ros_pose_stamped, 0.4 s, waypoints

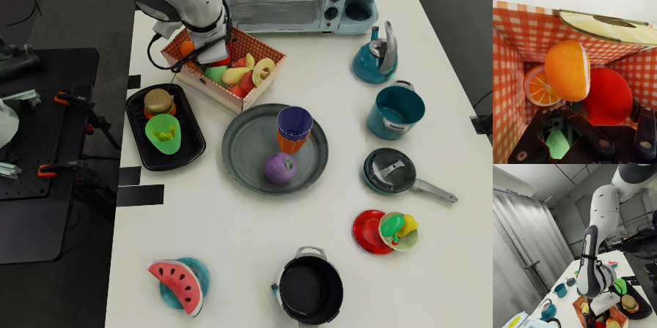R 536 207 40, 6 40 -92, 62 70 35, 75. Camera 559 -465 692, 4 45 -89, 100 -9 0
pose: {position: {x: 0.5356, y: 0.2072, z: 0.0399}, orientation: {x: -0.330, y: -0.921, z: -0.202, w: 0.039}}
gripper: {position: 0.0750}

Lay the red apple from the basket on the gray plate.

pose: {position: {x: 0.5384, y: 0.2042, z: 0.0549}, orientation: {x: -0.331, y: -0.922, z: -0.199, w: 0.037}}
gripper: {position: 0.0355}
